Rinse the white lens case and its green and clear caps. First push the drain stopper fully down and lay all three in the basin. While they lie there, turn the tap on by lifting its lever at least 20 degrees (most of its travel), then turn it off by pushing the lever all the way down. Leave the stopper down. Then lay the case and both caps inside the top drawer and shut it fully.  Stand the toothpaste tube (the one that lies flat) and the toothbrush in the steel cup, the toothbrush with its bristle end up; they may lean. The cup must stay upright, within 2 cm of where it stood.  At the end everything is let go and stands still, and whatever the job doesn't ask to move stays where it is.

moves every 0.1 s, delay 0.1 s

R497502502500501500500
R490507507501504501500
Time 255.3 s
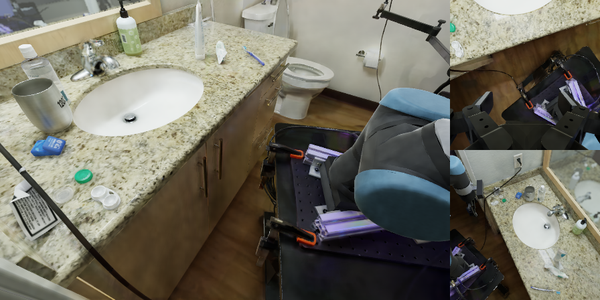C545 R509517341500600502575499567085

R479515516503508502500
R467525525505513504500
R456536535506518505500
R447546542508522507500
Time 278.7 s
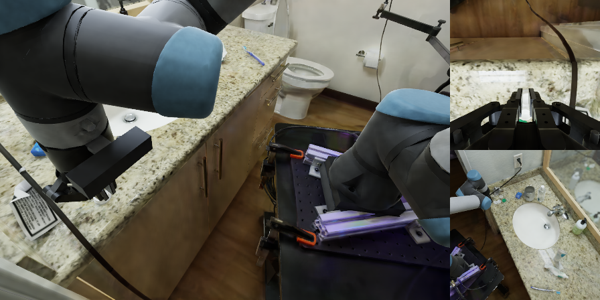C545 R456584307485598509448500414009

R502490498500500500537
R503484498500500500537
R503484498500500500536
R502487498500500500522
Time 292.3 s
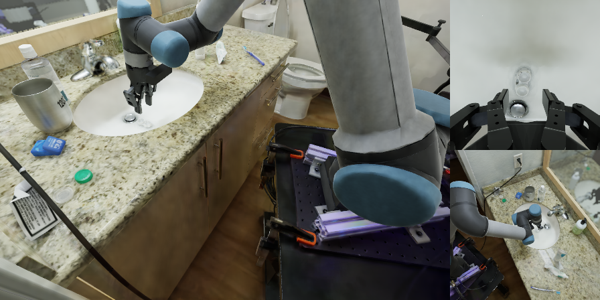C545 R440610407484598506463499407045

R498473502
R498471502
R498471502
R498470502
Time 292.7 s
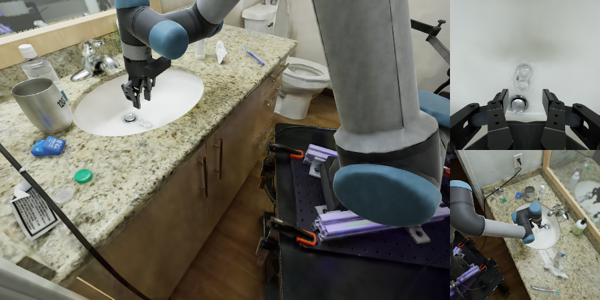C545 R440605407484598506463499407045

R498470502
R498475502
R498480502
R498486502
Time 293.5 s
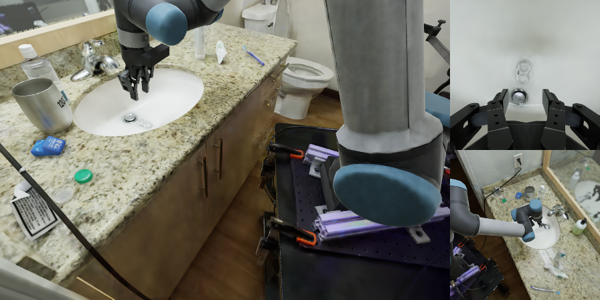C545 R440598407484598506463499407045

R498496502
R499498501
hold
hold
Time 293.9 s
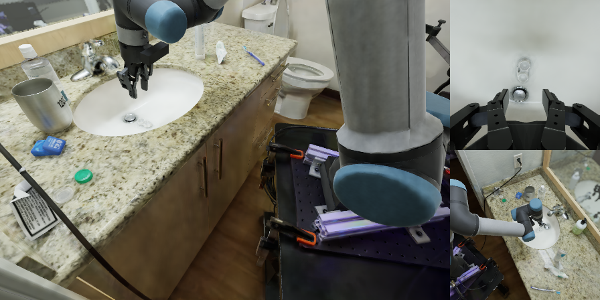C545 R439596408483598506463499407045

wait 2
R494497481499495499500
R482487432500483499500
R472474364500468499500
R475475373500470499500
R483481398500476500500
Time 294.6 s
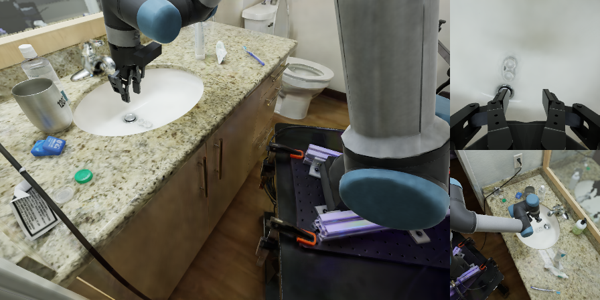C545 R435593394483598504474500403045

R490475363500468499500
R496482393500475499500
R504474347500464499500
R507480379500471499500
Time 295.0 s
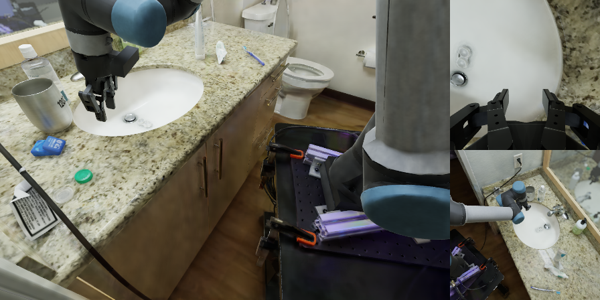C545 R431587365482598500498500400045

R517478361500467499500
R516484397500475499500
R518486409500478499500
R515492439500485500500
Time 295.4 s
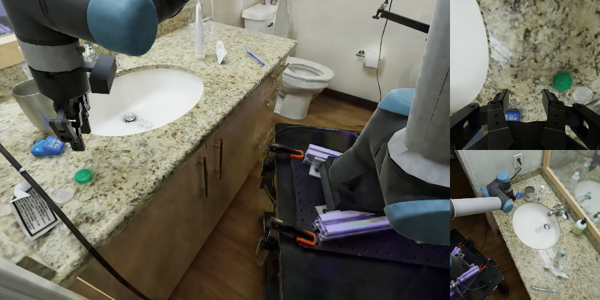C545 R433582334483598496523500403045

R511496461500490500500
R508499478500495500500
R505501488
R503501494
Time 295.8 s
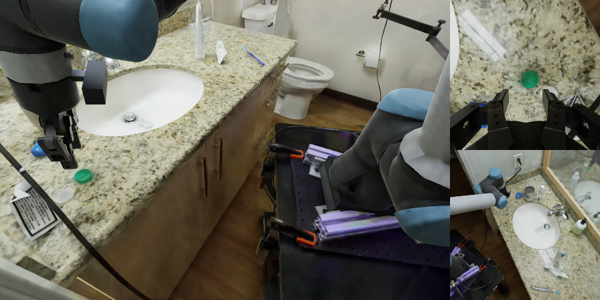C545 R435580323483598495532501405045

R503501496
R502501498
R501501499
hold
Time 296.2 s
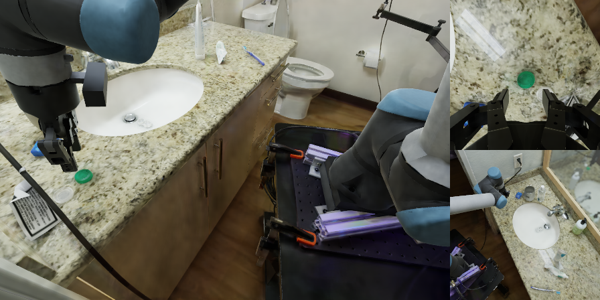C545 R436580322483598495533501406045

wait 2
R500502501
R500504501
R500510501
R501516501500499499500
R501517501
R500520500
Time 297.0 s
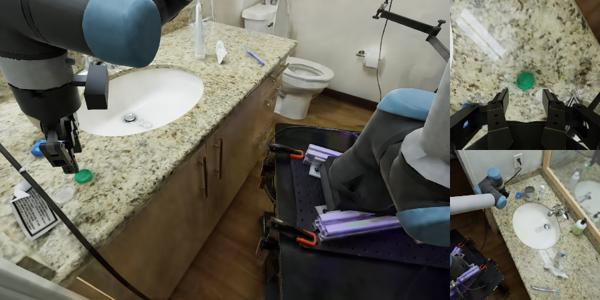C545 R436581322483598495533501406045

R499522500
R499520500
R498520500
R498519500
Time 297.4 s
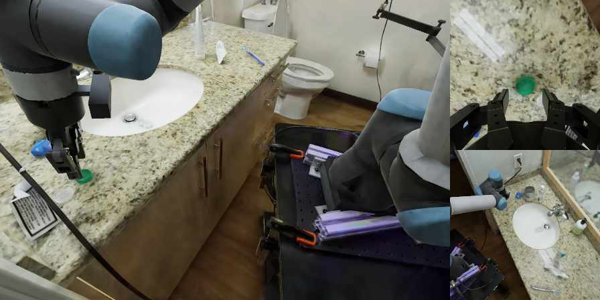C545 R436586322484599495533500406045

R498517500
R499515500
R499512500
R500509500
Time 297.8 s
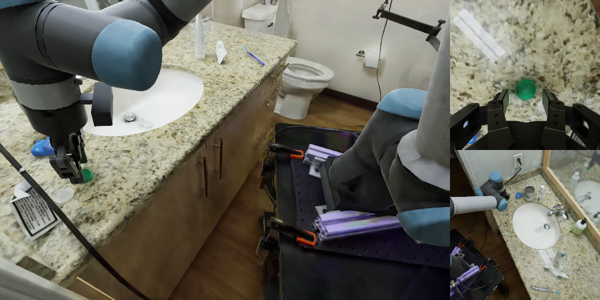C545 R435589322484599495533500406045

R500507500
R500505500
R500504500
R500504500
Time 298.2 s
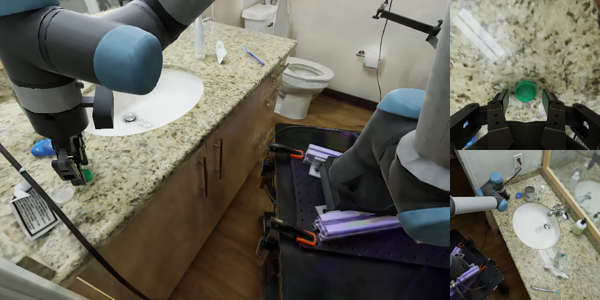C545 R435590322484599495533500406045

R500503500
R500502500
R500501500500500500470
R500500500500500500470
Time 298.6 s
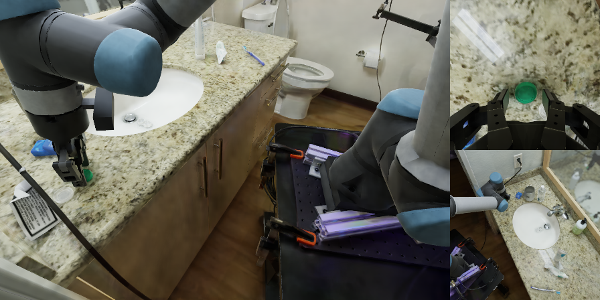C545 R435591322484599494533500406045

R500500500500500501470
hold
R500499500500500500484
R500499500500500500485
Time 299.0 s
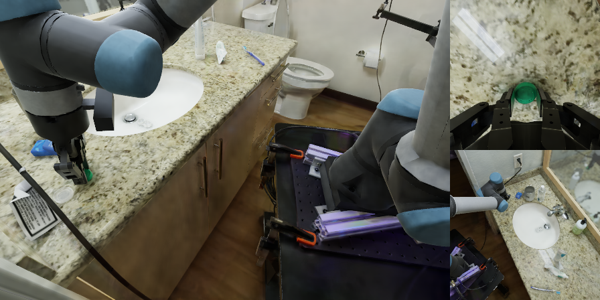C545 R435591322484599495534500406029

R501499500500500500485
R501500500500500500485
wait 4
R502494500
R502489500
R504483501
R504478501
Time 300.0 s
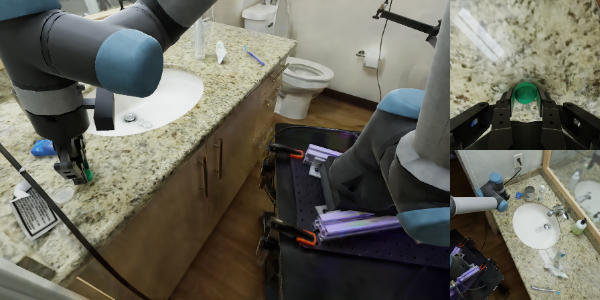C545 R436591322484599495534500406029

R504479501
R504477502
R505476502
R504478502
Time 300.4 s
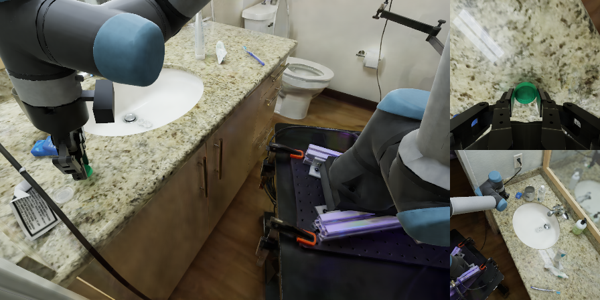C545 R437587321484599494534500406029

R505477502
R507477502
R508476502
R509475502
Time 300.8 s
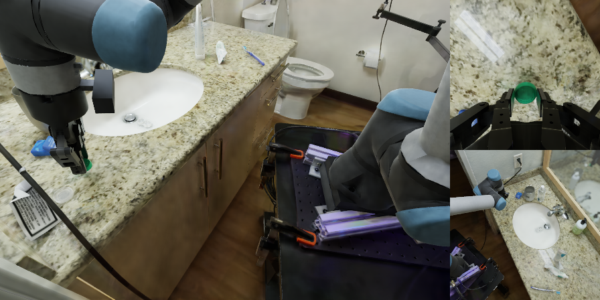C545 R439582322484599495534500406029

R509478502
R509478502
R510477502
R510476501
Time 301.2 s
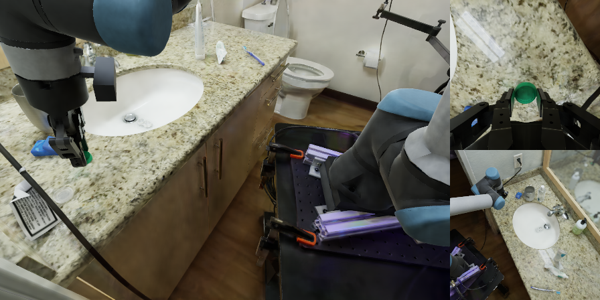C545 R441577322484599495534500406029

R511476501
R510478501
R507484501
R505489501
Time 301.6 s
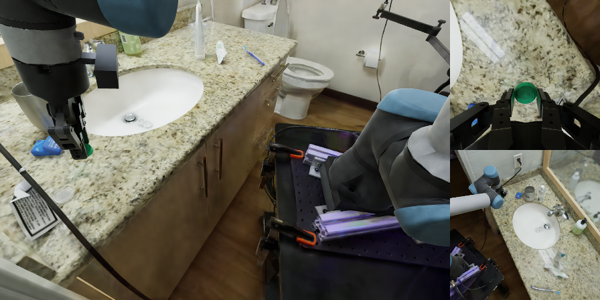C545 R443572322484599495534500406029

R503493501
R501495501
R501496501
R500497501
